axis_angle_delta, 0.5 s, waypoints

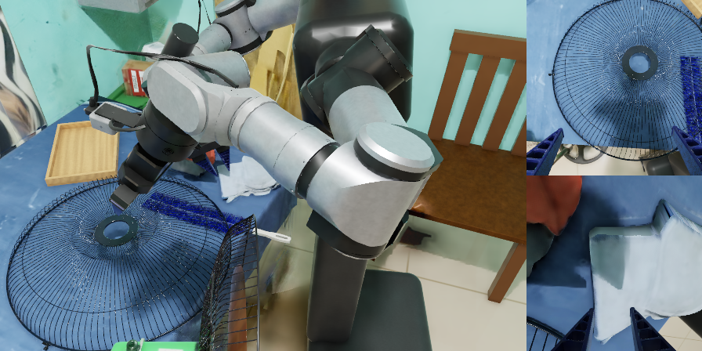R 272 -49 48, -33 -11 -94, -89 -29 34, 35. L 337 312 300, 53 -17 -83, -28 -96 2, 103. Camera 59 861 835, 8 -75 -66, -99 -11 0

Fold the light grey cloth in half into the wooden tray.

right position: 0.3 -0.5 -3.0; rotation: 0.01 -0.14 -0.99 1.5; gripper: 3.4
